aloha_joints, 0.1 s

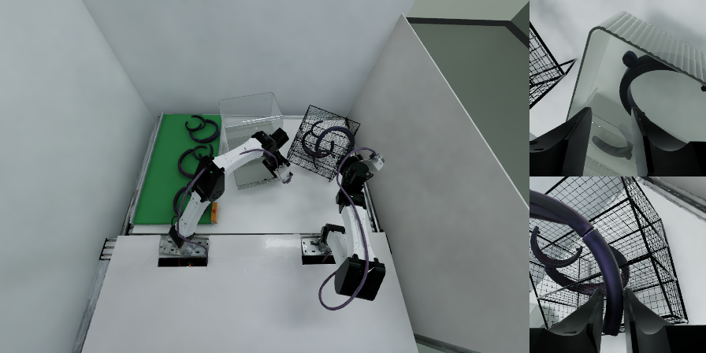R joints -15 44 28 4 11 38, 310 -378 236, 90 -38 -21, -43 -71 -56, 16. L joints -43 133 123 -62 15 96, 348 -94 115, 0 -39 -92, -56 77 -32, 34. Camera -164 1 964, 47 -4 -88, -2 -100 4
[-0.746, 2.315, 2.142, -1.090, 0.259, 1.677, 0.37, -0.263, 0.769, 0.494, 0.069, 0.193, 0.665, 0.17]

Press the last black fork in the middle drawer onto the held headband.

[-0.747, 2.320, 2.015, -0.937, 0.253, 1.679, 0.38, -0.263, 0.769, 0.494, 0.069, 0.193, 0.665, 0.00]
